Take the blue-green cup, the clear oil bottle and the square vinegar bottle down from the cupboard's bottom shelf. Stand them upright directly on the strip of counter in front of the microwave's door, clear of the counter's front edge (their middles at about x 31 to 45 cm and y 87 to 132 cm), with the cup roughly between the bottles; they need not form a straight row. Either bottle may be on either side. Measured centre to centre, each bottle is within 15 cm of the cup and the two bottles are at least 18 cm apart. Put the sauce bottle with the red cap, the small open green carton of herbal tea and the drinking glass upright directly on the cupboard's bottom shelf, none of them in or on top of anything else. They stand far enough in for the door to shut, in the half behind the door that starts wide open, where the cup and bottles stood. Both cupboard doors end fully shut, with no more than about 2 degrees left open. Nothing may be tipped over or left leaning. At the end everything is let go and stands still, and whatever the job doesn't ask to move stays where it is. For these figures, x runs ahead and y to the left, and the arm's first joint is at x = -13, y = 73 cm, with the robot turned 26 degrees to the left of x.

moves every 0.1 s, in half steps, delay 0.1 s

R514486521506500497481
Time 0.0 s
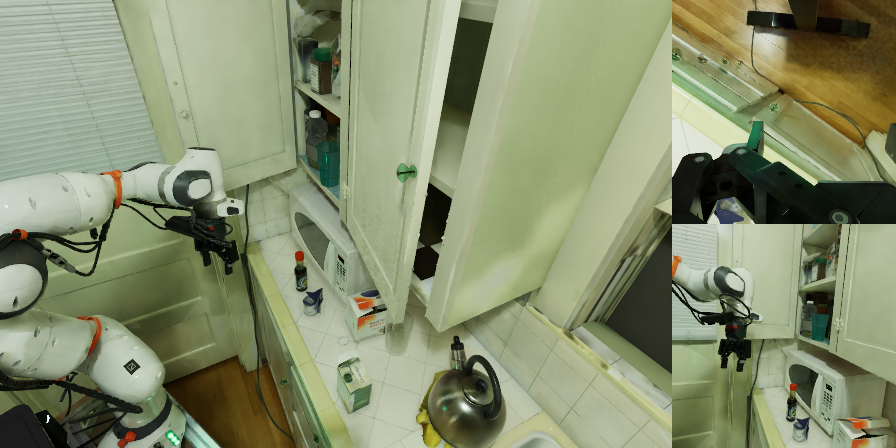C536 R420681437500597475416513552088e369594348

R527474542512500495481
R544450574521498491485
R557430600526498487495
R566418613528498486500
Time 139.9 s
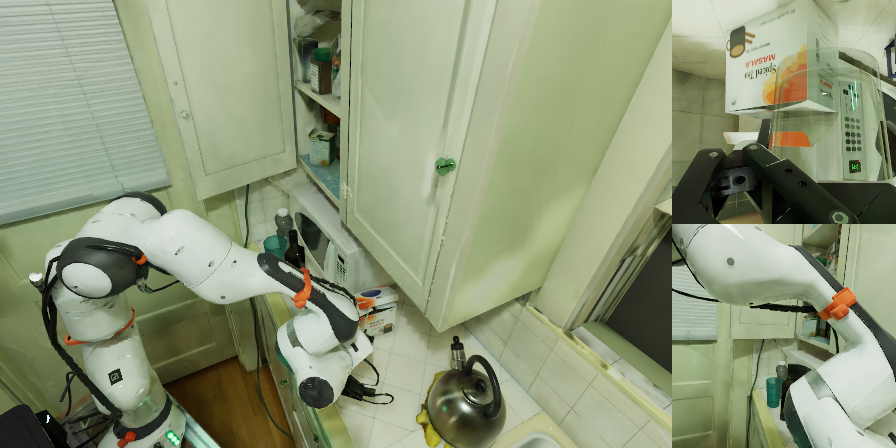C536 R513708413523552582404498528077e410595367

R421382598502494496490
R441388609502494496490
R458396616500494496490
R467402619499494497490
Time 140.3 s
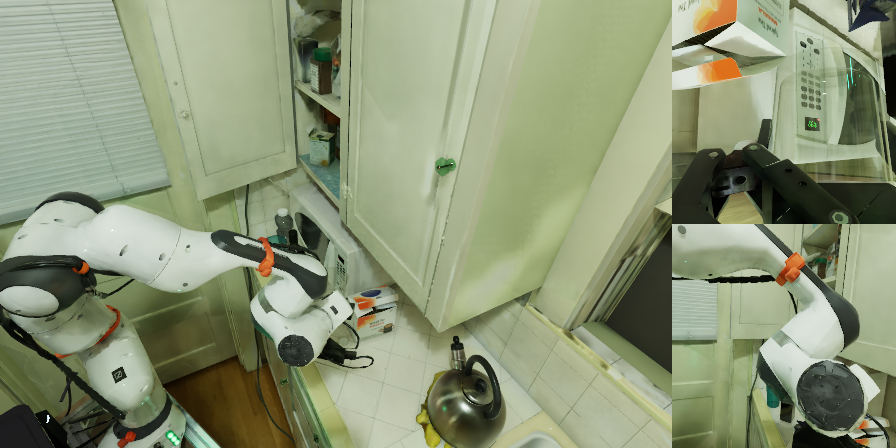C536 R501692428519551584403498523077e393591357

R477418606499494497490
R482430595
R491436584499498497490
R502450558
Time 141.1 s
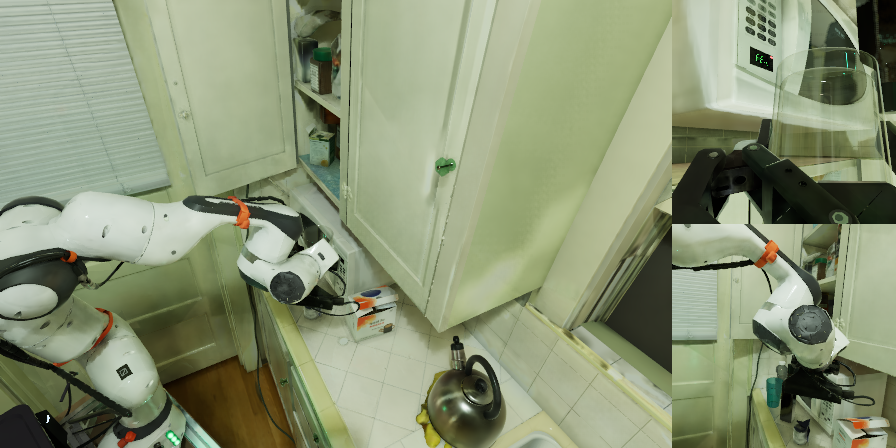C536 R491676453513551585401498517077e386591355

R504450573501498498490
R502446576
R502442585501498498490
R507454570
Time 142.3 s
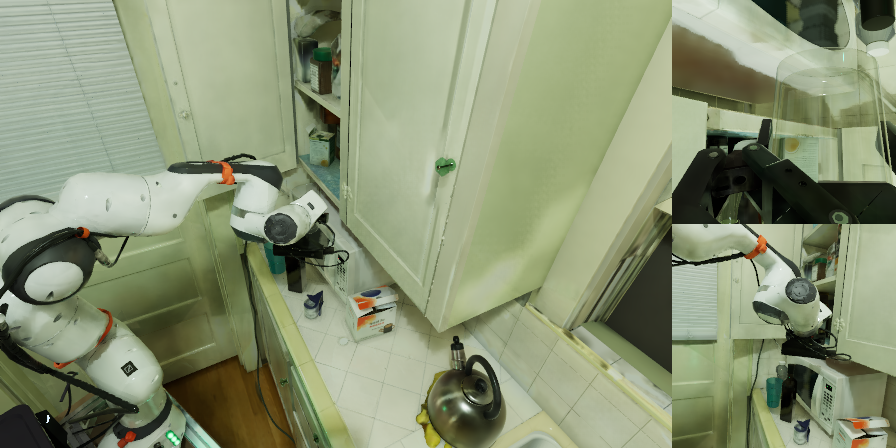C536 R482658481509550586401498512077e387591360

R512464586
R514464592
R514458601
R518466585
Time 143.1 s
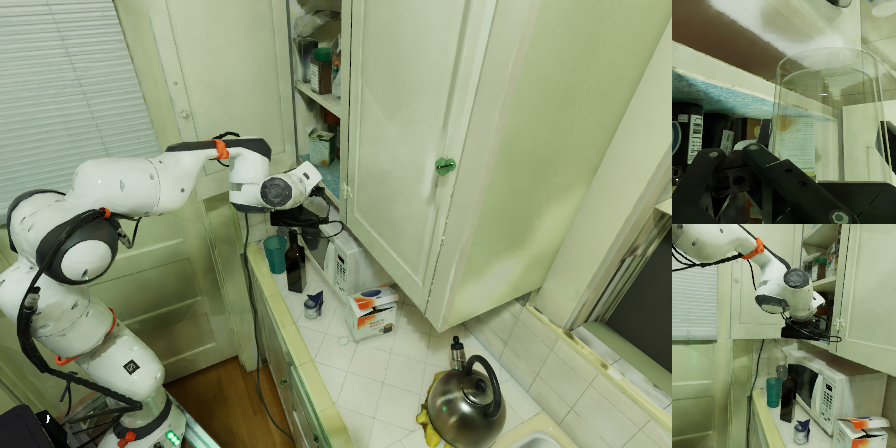C536 R479648502511551585401499514077e391591369

R527476597501512498490
R536478601501516498490
R539476612501518498490
R534482596503514499490
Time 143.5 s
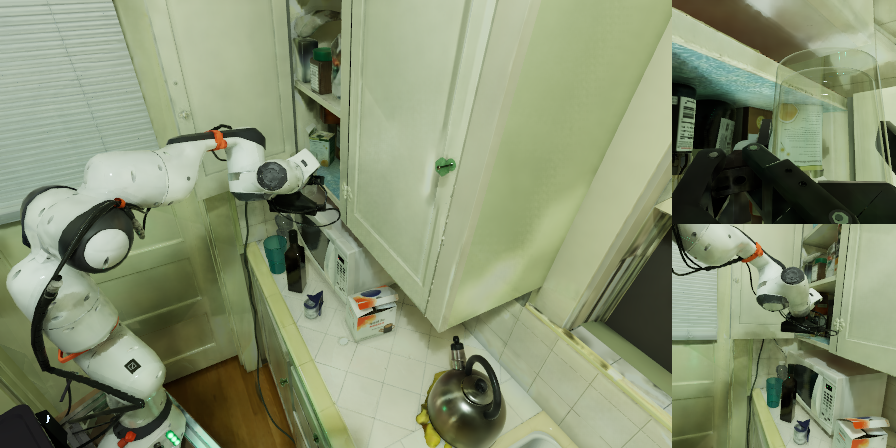C536 R480645511516551585402500519077e393592374

R541484600503514499490
R551488603503518499490
R553488595503518499490
R556492601503518499490
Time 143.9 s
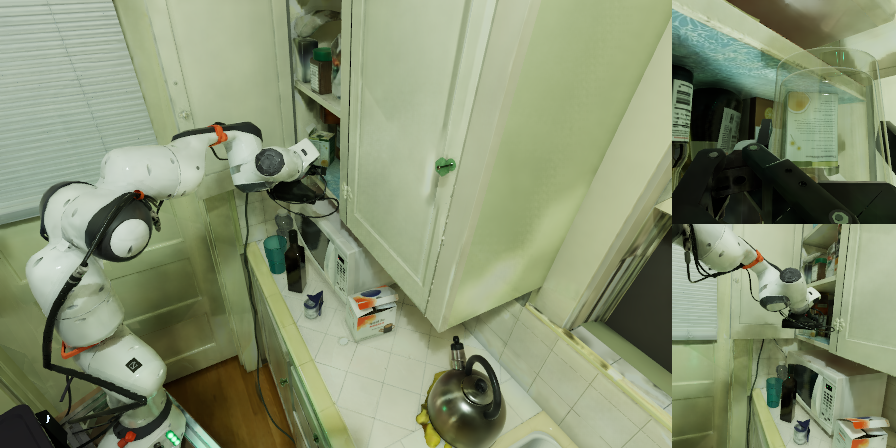C536 R483642523523551583404500527077e397594383

R561496606503520499490
R573498608503520499490
R580502605505520498490
R570504586505516498490
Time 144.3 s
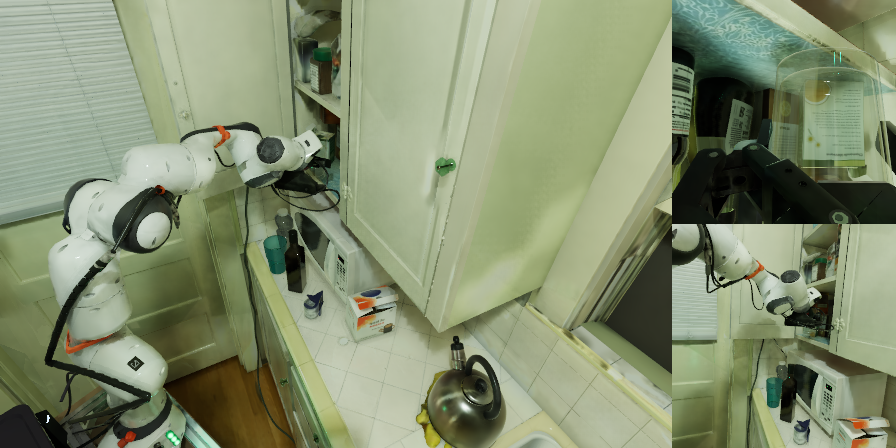C536 R489641533530552580406500535077e402598392

R568510576504514497490
R563510568504512497490
R554508559504510497490
R548512554504508497490
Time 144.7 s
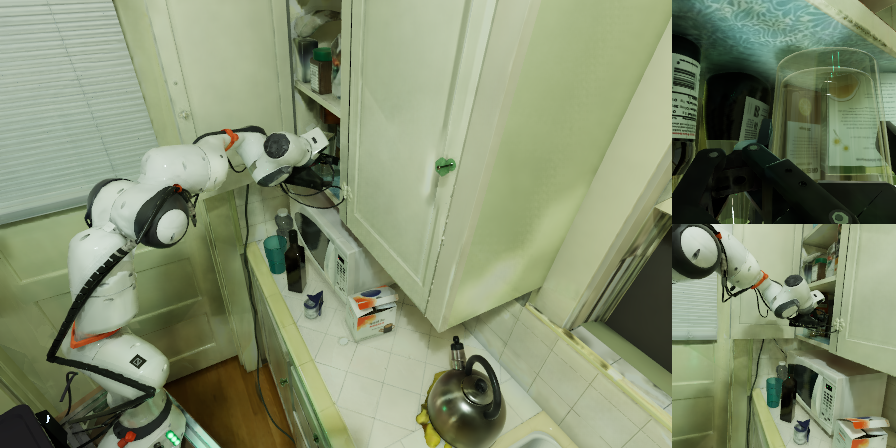C536 R495642539534551579408499540077e405602399

R541518550504508497490
R537520545502506496490
R531518540502504496490
R526518532
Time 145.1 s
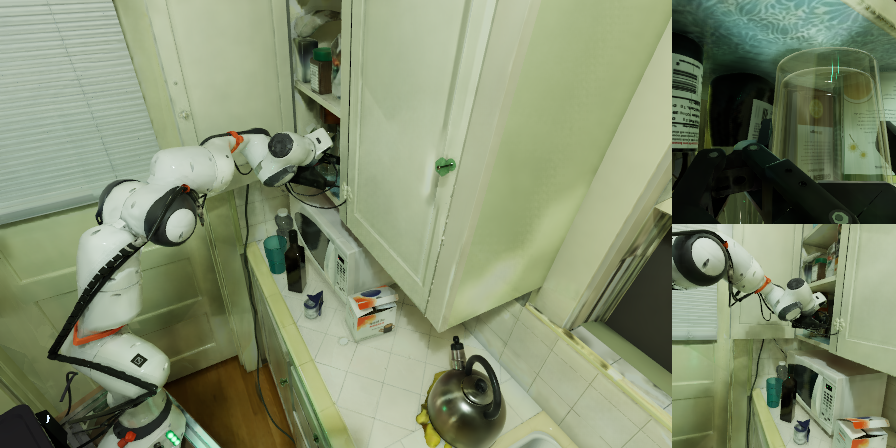C536 R499644543536551578409499542077e407605403

R521518525
R517520518
R514522517
R514520517
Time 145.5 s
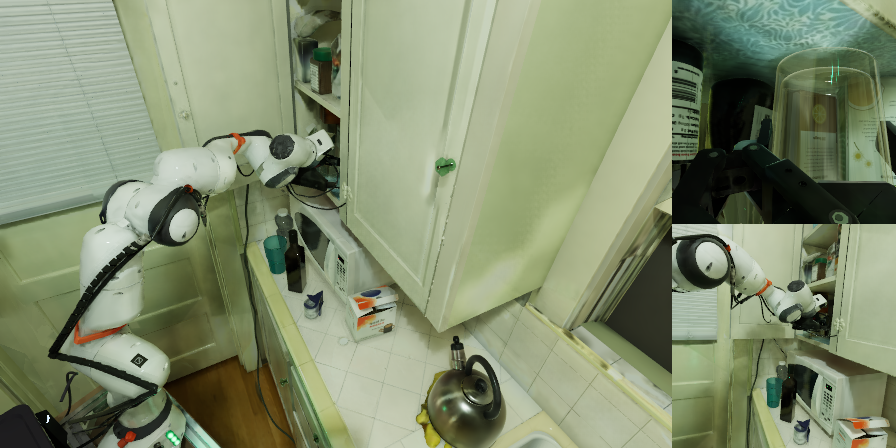C536 R500646544537551578410500543077e408606405

R512518516
R513514514
R511512513
R511512513
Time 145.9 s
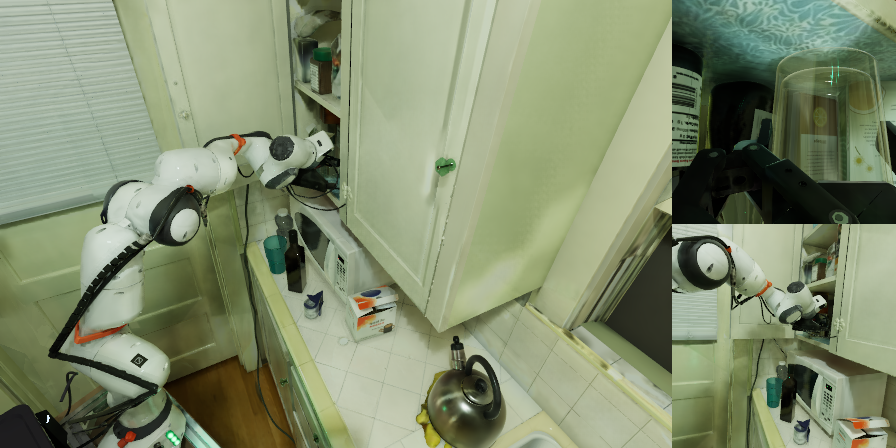C536 R500647544537551578410500543077e408606405

R511512513
R511510513
R512506511
R510500510
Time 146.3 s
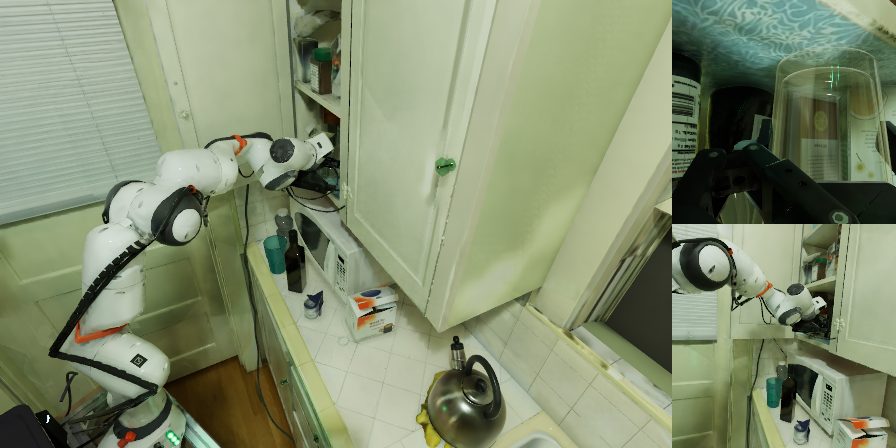C536 R500649545537551578410500543077e408607406

R507494508
R503496504
R499496502
hold
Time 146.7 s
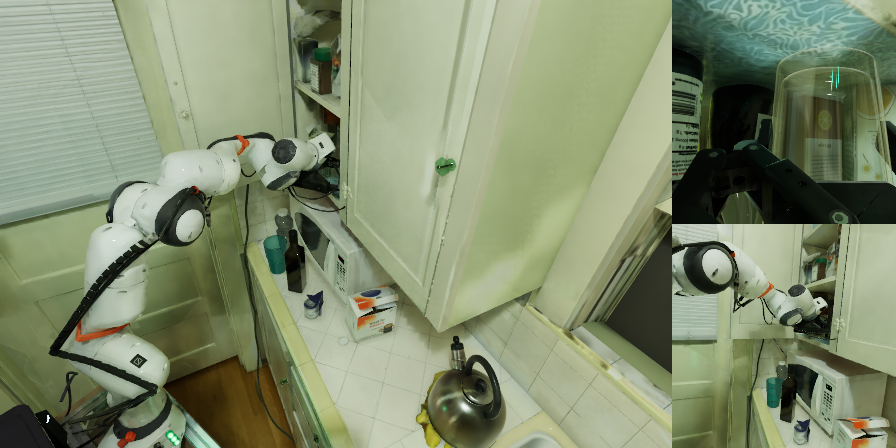C536 R502649546538550578410500543077e409608407

hold
hold
hold
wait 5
R496502498500502500514
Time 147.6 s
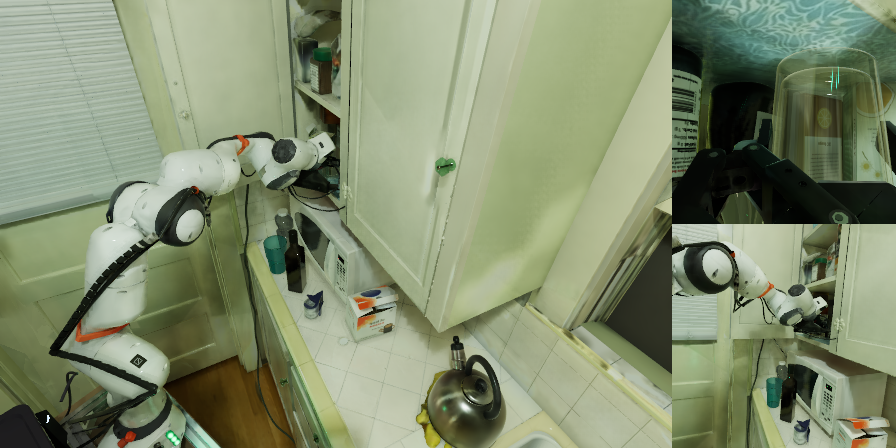C536 R502648546538550578410500543077e409608407

R496502498500502500511
R498502499500502500511
R496502498499502502505
R485506474494502503500
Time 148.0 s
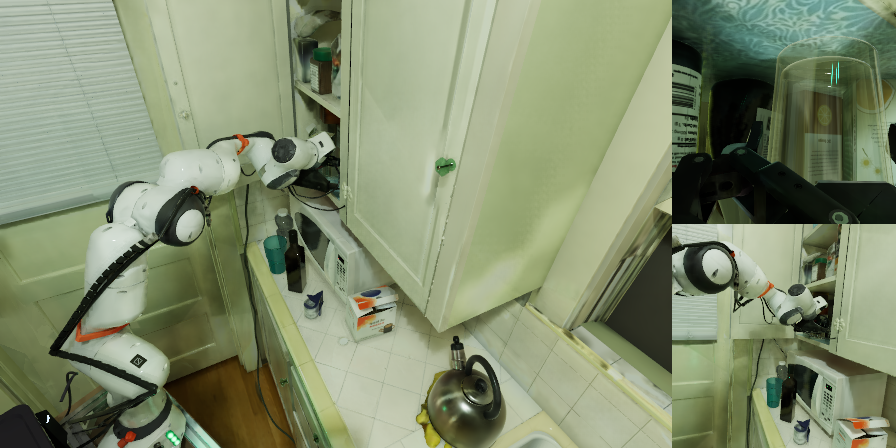C536 R501647546538549578410500543088e409607407

R474508452490504506500
R463506425485506508500
R453504406480506512500
R441506395476504514500
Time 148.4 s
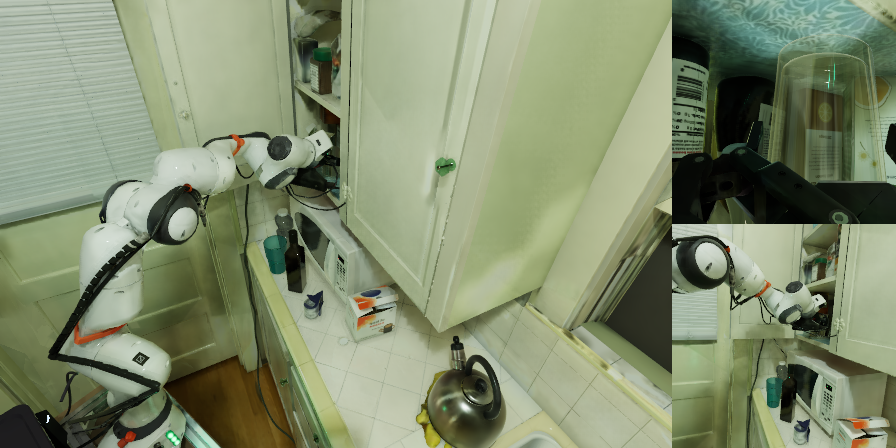C536 R500646542540551576411501546088e406605404

R432508390477504517500
R418518396476502519500
R405526407478502520500
R401532419479500518500
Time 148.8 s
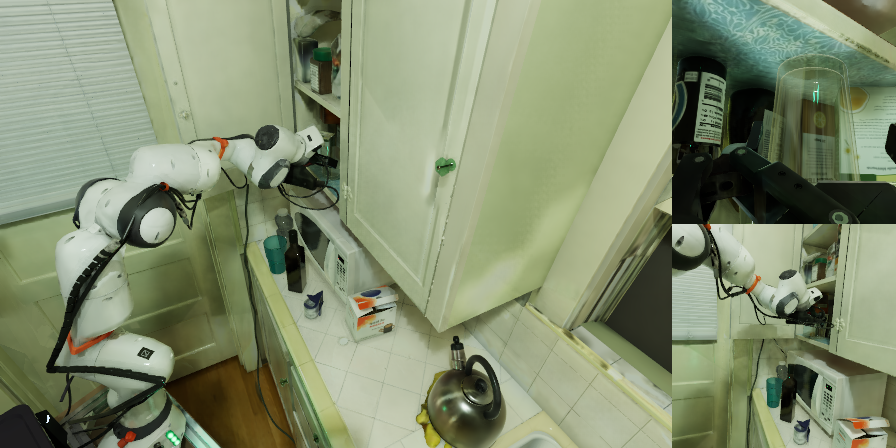C536 R491643530538560570412501548088e400598393

R397536426479500518500
R395536429480500516500
R397534430480500516500
R421530444484500512500
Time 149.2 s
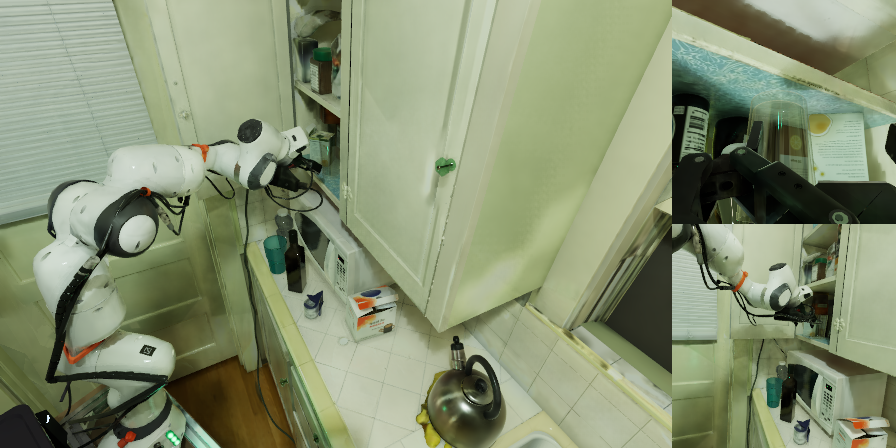C536 R478645523534568565412499548088e397594382

R420528443487500511500
R415528442485502510500
R405530439485502510500
R424524447487502507500
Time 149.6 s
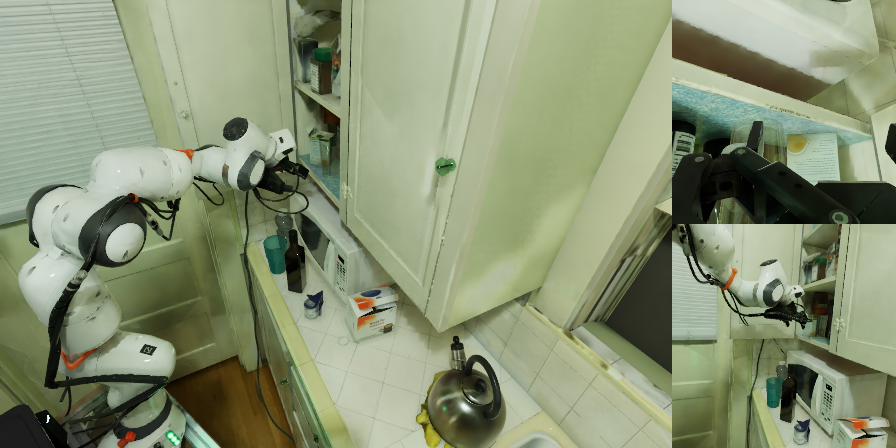C536 R467647518531572562412497548088e395592375

R425522445490504506500
R423522440488506505500
R415526435488506505500
R435522444489506503500
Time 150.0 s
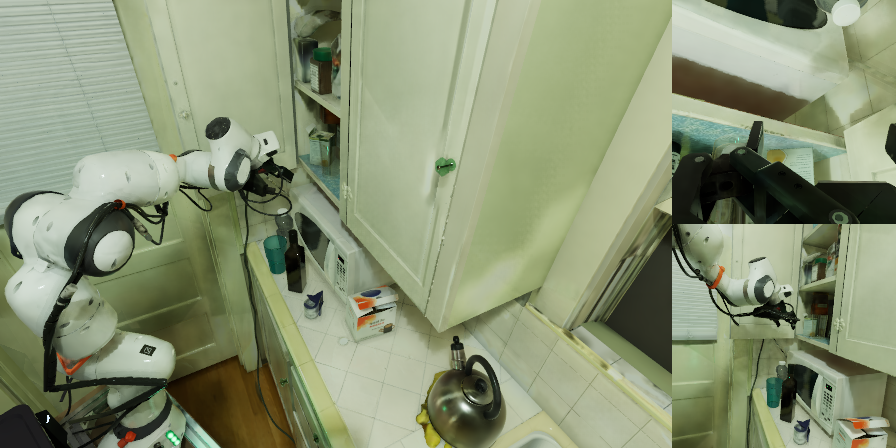C536 R455648514530574560413495549088e392591367

R434520441490508501500
R433522439490510501500
R421524436490510501500
R439522444493508501500
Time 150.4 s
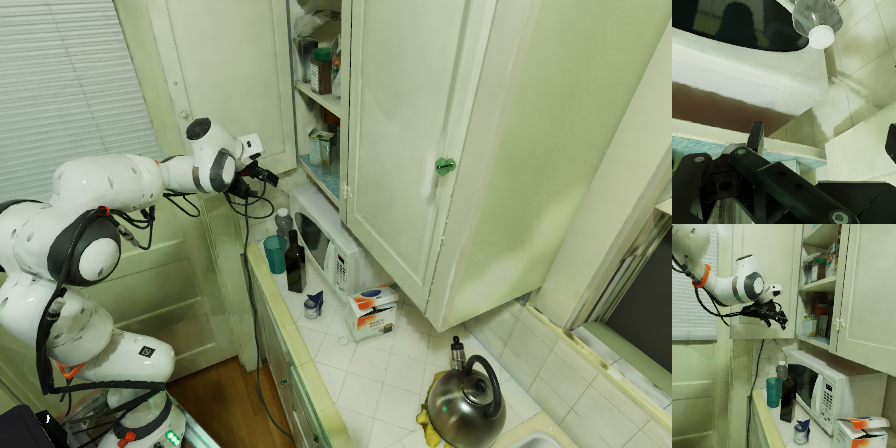C536 R446648510530576559414495550088e389591362

R438520443494510499500
R438520439495512497500
R425520437496514495500
R444518444496512495500
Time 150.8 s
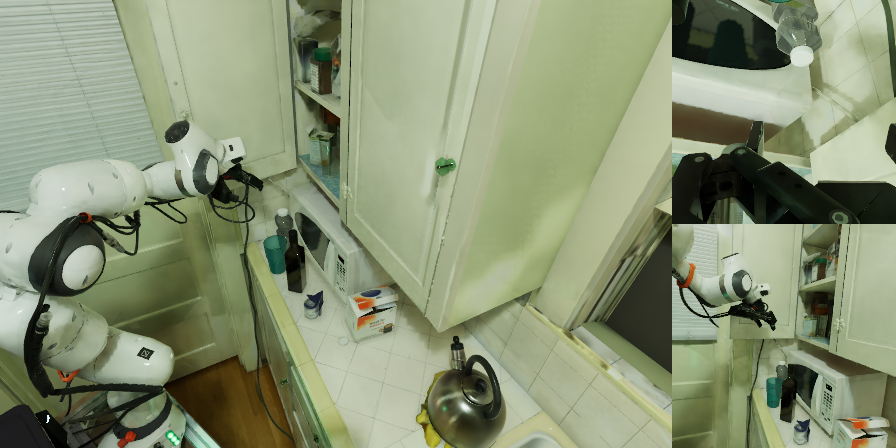C536 R433649505531576558416494553088e384591355

R443518442497512494500
R442518439498514492500
R432520436498518492500
R450518445498514492500
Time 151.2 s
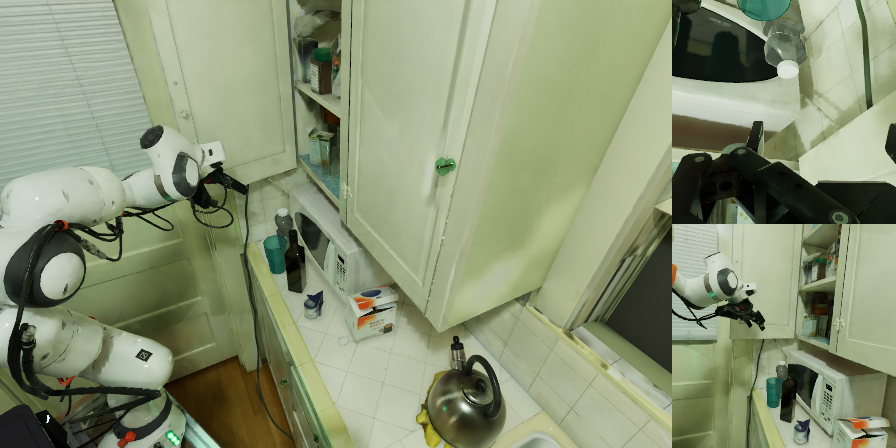C536 R423650501533575558417494556088e380592349

R449516443499516490500
R449514443500518488500
R439514440500520487500
R455514448500518487500
